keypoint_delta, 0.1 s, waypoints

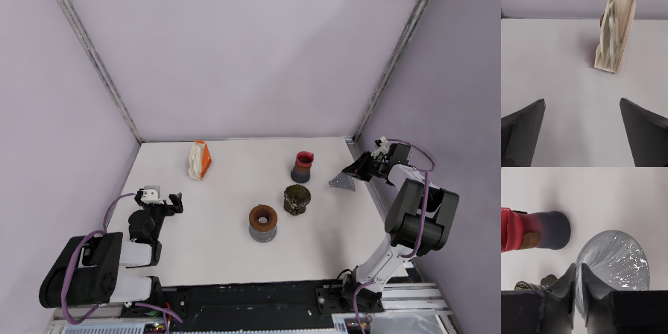R 386 685 561, -37 57 73, 75 65 -12, 6. L -321 696 454, 1 4 100, 100 -3 -1, 86. Camera 808, -1 76 65, 100 1 0

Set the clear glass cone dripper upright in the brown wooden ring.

R438450457487488499481472513 L500500500500499500500499500
